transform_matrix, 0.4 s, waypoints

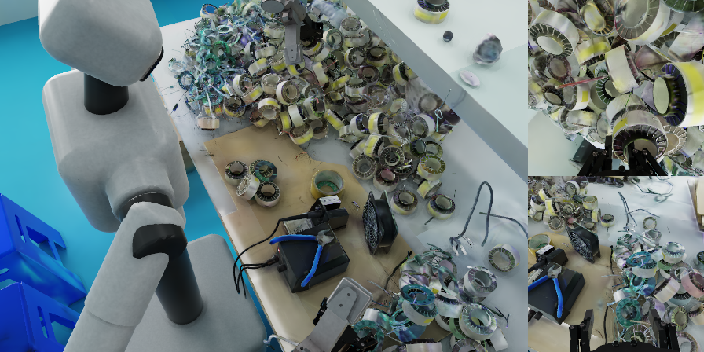R 263 -443 257, 76 30 -58, 37 -93 0, 70. L 621 346 200, 57 12 -81, -70 58 -41, 17. Camera 18 -611 1018, 25 54 -80, 91 -41 0
right matrix: 0.540 0.372 0.755 0.263 0.216 -0.928 0.303 -0.443 0.814 -0.001 -0.581 0.257; gripper: 0.070
left matrix: -0.424 -0.702 0.572 0.621 -0.802 0.584 0.121 0.346 -0.419 -0.408 -0.811 0.200; gripper: 0.017

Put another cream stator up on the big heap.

left matrix: -0.424 -0.704 0.570 0.621 -0.802 0.584 0.124 0.346 -0.420 -0.405 -0.812 0.193; gripper: 0.000
